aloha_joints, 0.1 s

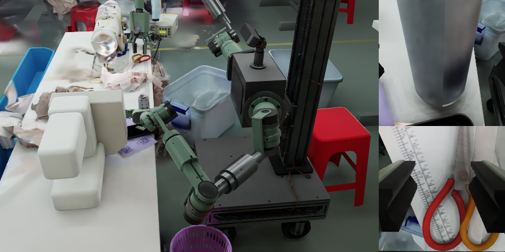R joints 61 46 -51 -73 145 87 -41, 459 -389 73, 6 18 -98, 94 -35 -1, 40. L joints 6 32 -32 -107 -127 46 29, 444 146 51, 6 -91 -42, -100 -6 1, 75. Camera 406 1498 892, -9 -82 -56, -99 11 0
[0.110, 0.550, -0.557, -1.867, -2.224, 0.809, 0.504, 1.00, 1.056, 0.807, -0.896, -1.268, 2.528, 1.518, -0.709, 0.53]

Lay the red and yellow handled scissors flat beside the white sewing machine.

[0.098, 0.538, -0.576, -1.855, -2.246, 0.837, 0.510, 1.00, 1.056, 0.807, -0.896, -1.268, 2.528, 1.518, -0.709, 0.56]
